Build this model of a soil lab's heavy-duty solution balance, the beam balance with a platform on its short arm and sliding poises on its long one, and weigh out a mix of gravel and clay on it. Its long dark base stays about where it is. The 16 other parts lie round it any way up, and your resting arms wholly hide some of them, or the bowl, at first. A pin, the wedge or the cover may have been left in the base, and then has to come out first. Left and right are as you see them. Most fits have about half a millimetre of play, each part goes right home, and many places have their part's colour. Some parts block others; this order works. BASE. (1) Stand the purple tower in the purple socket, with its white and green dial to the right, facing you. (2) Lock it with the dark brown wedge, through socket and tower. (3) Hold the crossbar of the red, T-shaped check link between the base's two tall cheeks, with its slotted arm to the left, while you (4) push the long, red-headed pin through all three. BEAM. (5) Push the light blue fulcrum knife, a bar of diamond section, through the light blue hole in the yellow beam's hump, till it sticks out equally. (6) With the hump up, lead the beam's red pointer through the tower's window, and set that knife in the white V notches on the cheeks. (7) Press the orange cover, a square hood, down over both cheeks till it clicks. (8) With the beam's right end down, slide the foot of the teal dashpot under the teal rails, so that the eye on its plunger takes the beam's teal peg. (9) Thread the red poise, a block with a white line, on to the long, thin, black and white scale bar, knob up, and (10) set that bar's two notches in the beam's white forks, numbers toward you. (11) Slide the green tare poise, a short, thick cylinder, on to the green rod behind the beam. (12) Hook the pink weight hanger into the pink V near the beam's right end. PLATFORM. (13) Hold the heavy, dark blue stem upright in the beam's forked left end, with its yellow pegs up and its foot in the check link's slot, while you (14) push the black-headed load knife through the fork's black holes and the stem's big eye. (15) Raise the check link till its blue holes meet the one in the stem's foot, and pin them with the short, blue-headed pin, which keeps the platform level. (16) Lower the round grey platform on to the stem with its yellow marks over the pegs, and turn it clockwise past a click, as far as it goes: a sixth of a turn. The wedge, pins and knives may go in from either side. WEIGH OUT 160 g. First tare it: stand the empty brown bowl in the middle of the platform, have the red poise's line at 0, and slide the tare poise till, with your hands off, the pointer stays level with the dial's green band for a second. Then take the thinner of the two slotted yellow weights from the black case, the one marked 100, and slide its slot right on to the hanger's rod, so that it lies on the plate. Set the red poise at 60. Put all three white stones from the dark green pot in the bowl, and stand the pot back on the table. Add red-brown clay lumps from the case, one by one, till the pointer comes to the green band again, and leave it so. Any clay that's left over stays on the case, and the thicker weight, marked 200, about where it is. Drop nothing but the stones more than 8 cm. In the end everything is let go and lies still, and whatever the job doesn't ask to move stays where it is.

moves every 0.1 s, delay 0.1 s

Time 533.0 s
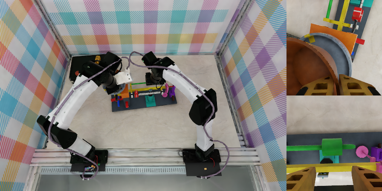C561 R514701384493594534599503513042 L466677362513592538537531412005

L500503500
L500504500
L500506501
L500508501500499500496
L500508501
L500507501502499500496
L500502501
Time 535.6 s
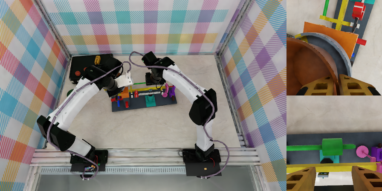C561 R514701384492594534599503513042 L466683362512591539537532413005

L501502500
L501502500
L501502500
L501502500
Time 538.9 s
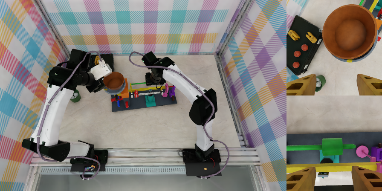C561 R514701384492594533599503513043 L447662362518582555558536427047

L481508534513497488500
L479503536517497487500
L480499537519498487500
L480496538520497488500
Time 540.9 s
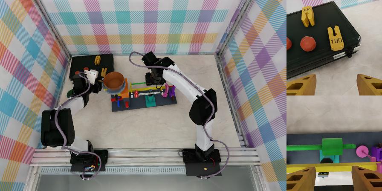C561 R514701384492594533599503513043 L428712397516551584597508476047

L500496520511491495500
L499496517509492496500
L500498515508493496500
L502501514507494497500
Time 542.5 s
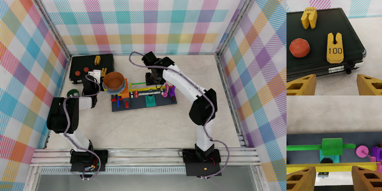C561 R514701384492594533599503513043 L431718404508541591600500491047

L499498503
L500497502
L500498501
hold
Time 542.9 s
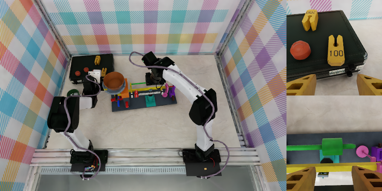C561 R514701384492594533599503513043 L431718405508540592600500492047

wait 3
R499505502
R499511504500499501500
R499510503
R497510507
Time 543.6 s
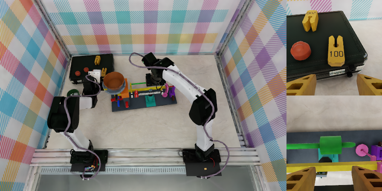C561 R514704383494595531599502513043 L431717405507539592600500492047

R493505511503499503500
R493506513504499503500
R493505512504499503500
R494507512503499502500
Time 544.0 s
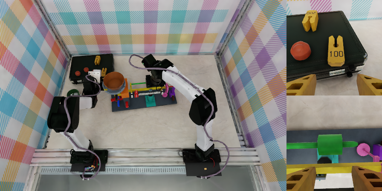C561 R514706383494595531599502514043 L431717405508539592600500492047

R494507512503499502500
R494508513503499502500
R494511513503499502500
R495510512
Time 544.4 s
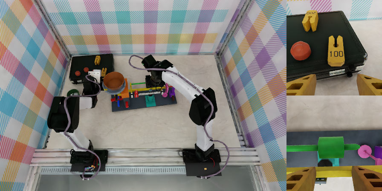C561 R514707383493595532599503514043 L431717405508539592600500492047

R495508511
R496506511
R496505511
R496505510
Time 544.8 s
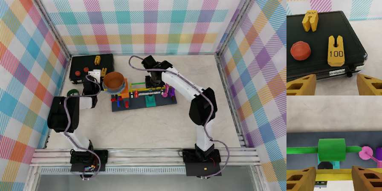C561 R513708384493594532599503514043 L431717405508539592600500492047

R496505510
R497505509
R498506507
R499506504
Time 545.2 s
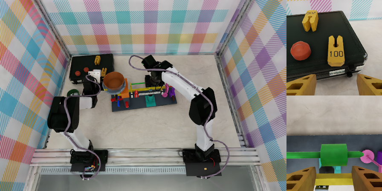C561 R513708386491594534599504515043 L431717405508539592600500492047

R499503501
hold
hold
hold
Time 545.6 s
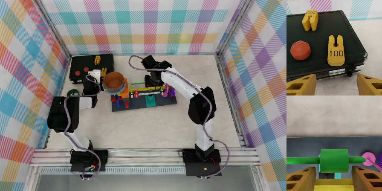C561 R512709386491594534599504515043 L431718405508540591600500492047

R500500499499500500495
R501500499499500500495
R496499498499500500495
R492499497500500499495
R488499497500500499495
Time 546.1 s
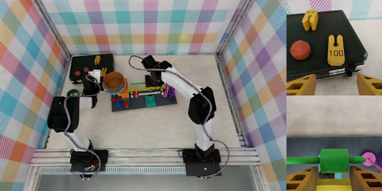C561 R512710386491594533599504515036 L431718405508540591600500492047

R486497498500501500495
R487493498501501500495
R487491497501501500495
R489491497501501500495
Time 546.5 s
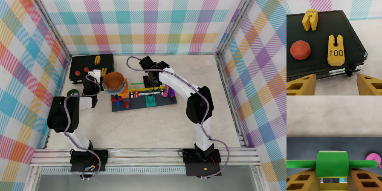C561 R509711386491594533599504516029 L431718405508540591600500492047

R489492497500502500495
R492493497500502499495
R492492497501502499509
R491492497
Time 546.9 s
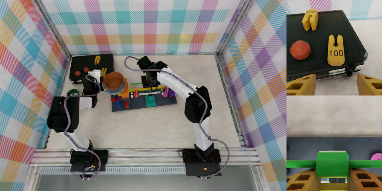C561 R507711386491594532599504516029 L431718405508540591600500492047

R492492497
R492493498
R495493498
R497492498
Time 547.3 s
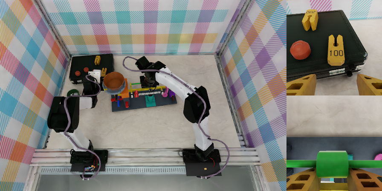C561 R505711386490594532599505516029 L431718405508540591600500492047

R498492498
R499492499
R499493498
R499493498
R499494499
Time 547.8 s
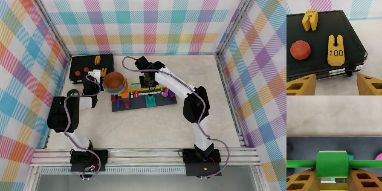C561 R505710386491594533599504515029 L431718405508540591600500492047

R499495499
R498496499
R498497499
R498498499
